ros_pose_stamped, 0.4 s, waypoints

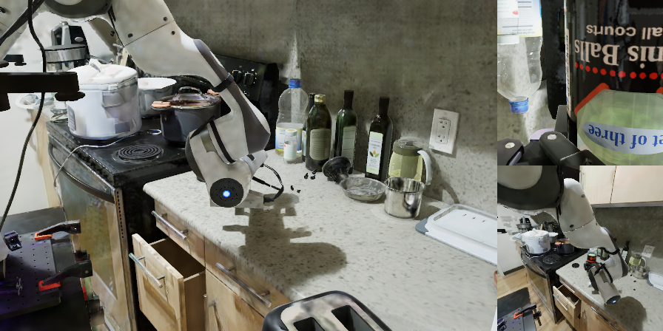R 655 89 588, 49 87 -10, -87 50 3, 74. Camera 162 -957 996, 42 83 -36, 89 -45 -1
pose: {position: {x: 0.6548, y: 0.0886, z: 0.5883}, orientation: {x: -0.364, y: 0.647, z: 0.346, w: 0.574}}
gripper: {position: 0.0739}

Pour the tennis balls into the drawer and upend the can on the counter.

pose: {position: {x: 0.4924, y: 0.0930, z: 0.5937}, orientation: {x: -0.383, y: 0.754, z: 0.328, w: 0.422}}
gripper: {position: 0.0341}
